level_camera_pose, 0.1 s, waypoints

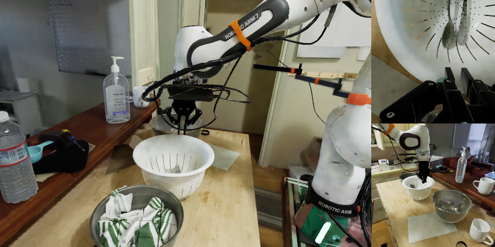R 0 317 697, -5 100 0, -100 -5 -7, 17. Camera 511, 2 38 92, 100 -5 0
R500579424495600500400495493017

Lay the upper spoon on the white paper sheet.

R501583412493600494401492487017
